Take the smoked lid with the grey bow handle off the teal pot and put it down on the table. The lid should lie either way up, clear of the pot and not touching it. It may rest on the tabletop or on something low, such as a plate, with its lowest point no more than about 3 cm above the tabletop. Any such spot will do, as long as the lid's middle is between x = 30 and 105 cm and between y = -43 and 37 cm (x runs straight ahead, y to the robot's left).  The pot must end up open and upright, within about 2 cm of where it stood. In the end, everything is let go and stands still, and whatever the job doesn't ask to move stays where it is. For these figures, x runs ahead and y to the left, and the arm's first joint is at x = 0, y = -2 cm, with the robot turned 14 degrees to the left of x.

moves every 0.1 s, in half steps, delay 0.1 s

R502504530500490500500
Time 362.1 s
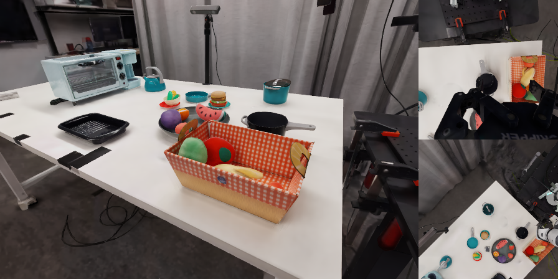C529 R559500373504598482445487417088e657398331

R505508557500482500500
R506512586502474501500
R503514606502470499500
R499514613502468499500
R496516615502468499500
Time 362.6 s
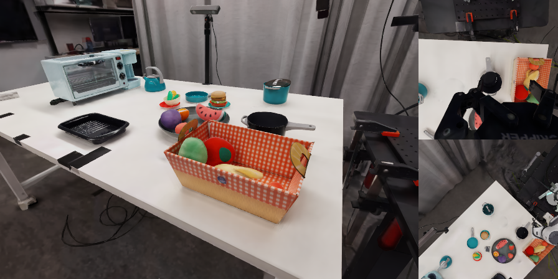C529 R561502384505598482457486411088e653397334

R496516617502466499500
R498516617505466497500
R495510588503476497500
R495512588502476499500
R496512592504472499500
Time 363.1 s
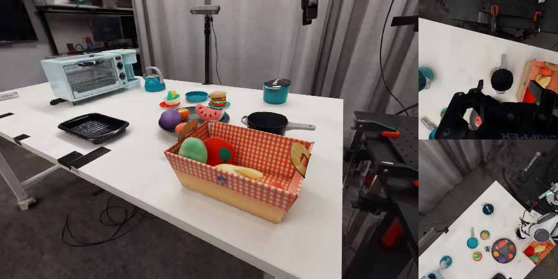C529 R562505400509598484472487405088e644396340

R501514606504468499500
R500510587504476499500
R499512589502476499500
R498514595504472499500
R501516606504468499500
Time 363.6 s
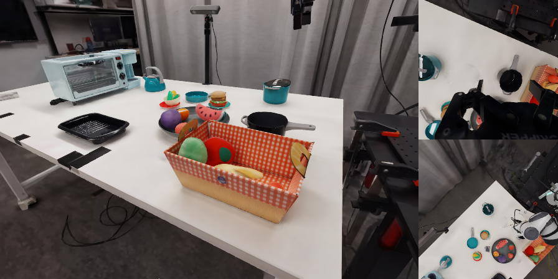C529 R563508413511598486487487402088e636397346

R500512587504476499500
R501516589503476497500
R499518595505474497500
R501520606505468497500
R500516587504476499500
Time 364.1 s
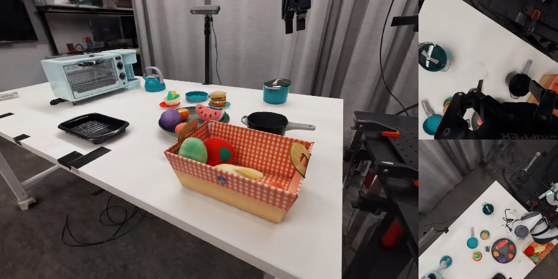C529 R564512427513599489503488401088e628399351

R501518589504476499500
R502522594504472499500
R503524604504468499500
R500518585502476499500
R502522587502476499500
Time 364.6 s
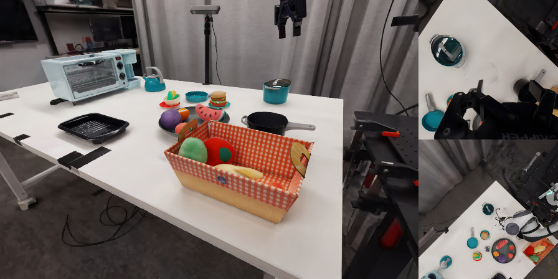C529 R566516441515599492518489402088e621402357

R499526591502474499500
R500530601502470501500
R499524582502478501500
R498530584502476501500
R496534586501474502500
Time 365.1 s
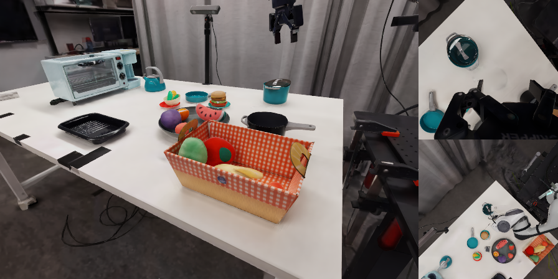C529 R568521454518598495532490406088e614406364

R498538595501470502500
R494530575501478502500
R496536576501478502500
R494544577501474502500
R496550586501470504500
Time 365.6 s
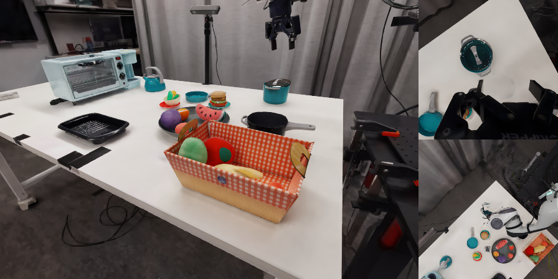C529 R570528466519598499546490412088e609412371

R498564586501468504500
R499570581501470504500
R498568570501472504500
R495558559501476504500
R492546545501480504500
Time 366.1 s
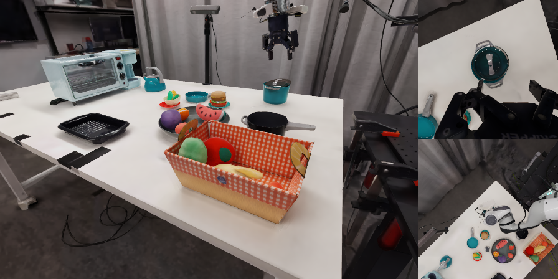C529 R573540477519598503561490421088e605419379

R489536534501484504500
R489530526501486504500
R488524522500488506500
R490520520500490506500
R490518520500490506500
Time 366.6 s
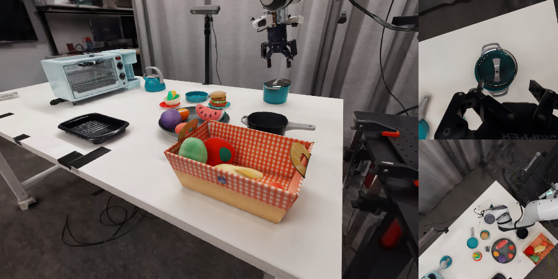C529 R574547480519598504567490426088e603423382

R490516520501492504500
R491516518501492504500
R491514518501492504500
R490510516501494504500
R490504516501496504500
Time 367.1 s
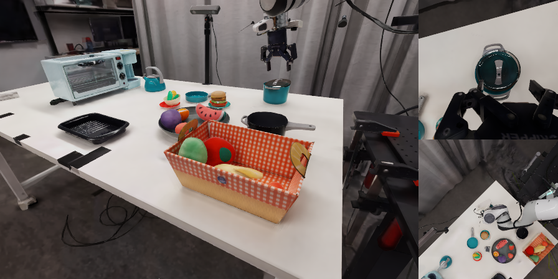C529 R574550481519598505570490429088e602424384

R490500516
R488498515
R488498515
R488498513
R491500512
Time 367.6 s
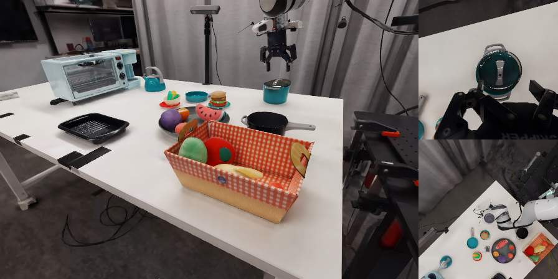C529 R574550482518598505570491429088e602424384

R494500509
R497502503
hold
hold
hold
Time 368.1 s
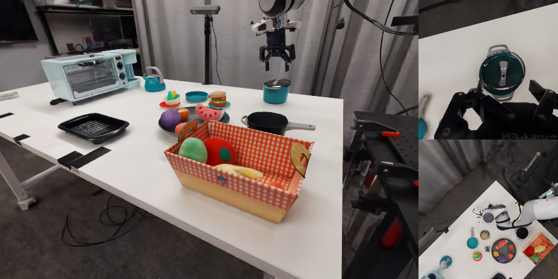C529 R573550483517598505571492430088e603425385

hold
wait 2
R504510501500500500460
R506522502498500499460
R508528502498500499460
R508530502498500499460
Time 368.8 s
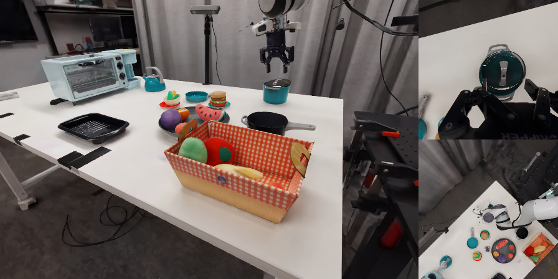C529 R573552483517598505571491430065e602426385

R505528503500500500470
R505524503500500500480
R503520503500500500489
R503520503
R503518503
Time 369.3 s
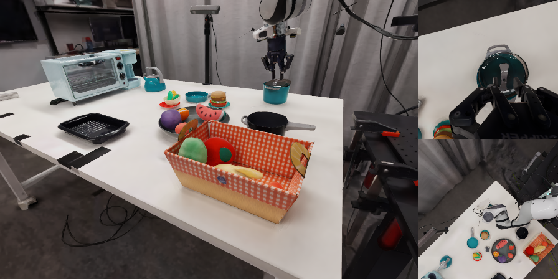C529 R575556483517598505570491430035e602428387

R501512502
R499506502
R499502504
hold
hold
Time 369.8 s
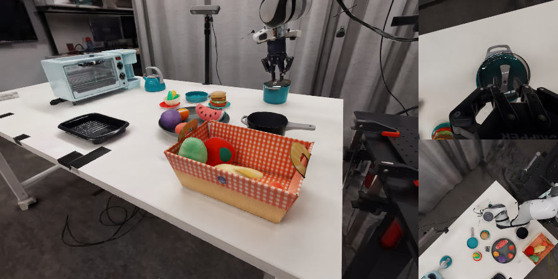C529 R575558483517598505570491430035e601429388

hold
hold
hold
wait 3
R501500498500500500465
R501500498500500500465
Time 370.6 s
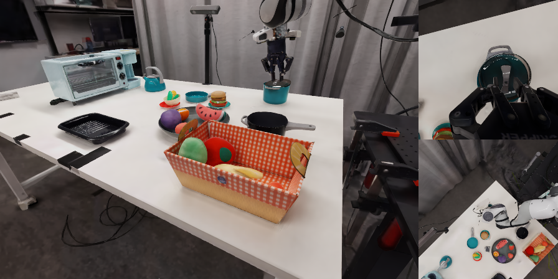C529 R575558484517598505571491430032e602429388

R501500498500500500469
R501500498500500500478
R501500498500500500488
R501500498500500500489
R501500498500500500489
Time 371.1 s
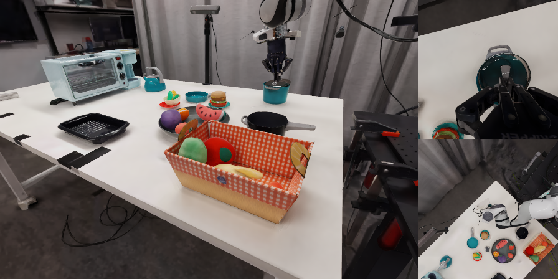C529 R575558484517598505571491430011e602428388

R501500498500500500489
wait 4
R502488499
R502476499
R505454495498500508490
R508434494496500514490
R520416478493502519490
R531408461492502521490
R530428456491500516490
R522452456494500509490
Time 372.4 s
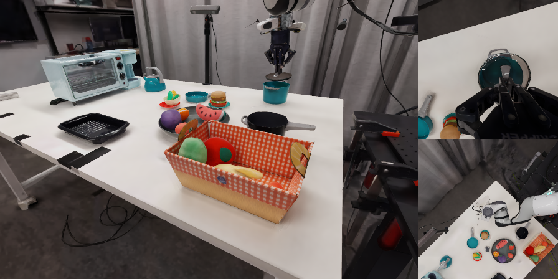C529 R577547484508600503571497429011e607423386

R512474462495500505490
R504490468
R502496476
R505494481
R506490487
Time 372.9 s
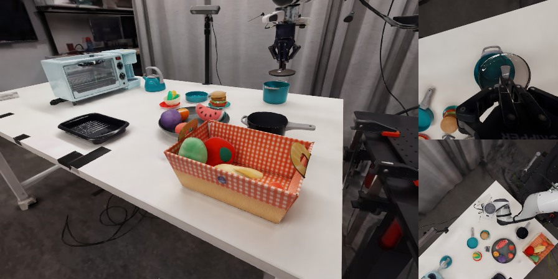C529 R578546481506600502571497429011e610419384

R505488491
R503490495
R501494496
R501500498
hold
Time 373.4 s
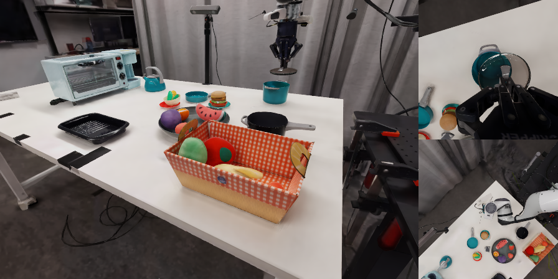C529 R578544479505600501571497429011e611418382

R499504502
R499504504
R499504504
R499504504
R499504504
R499504504
R501504504
R519504484
R537504462
R555502442499500502490
R565494428
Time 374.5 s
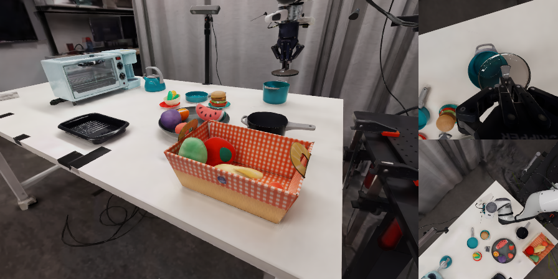C529 R581546476506600499570495429011e613416381

R568486423503498505490
R570484417505498505490
R572486416505498505490
R570490415505498505490
R566510422505498505490
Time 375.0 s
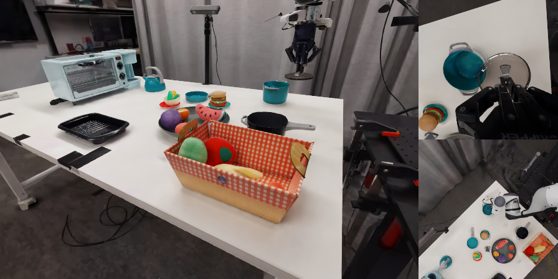C529 R593547463504600498571496429011e618410376

R560530429505498505490
R552542437505500505490
R538562452503500505490
R525574467
R515582481
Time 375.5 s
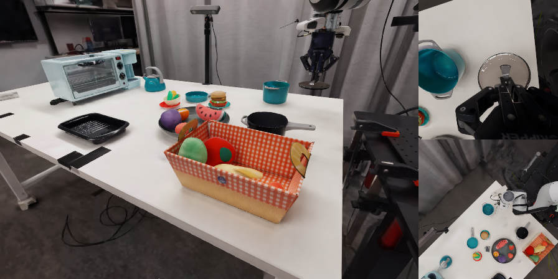C529 R602555452501600498571498429011e621408374

R508586494
R504582501
R500572506
R499558510
R498546516
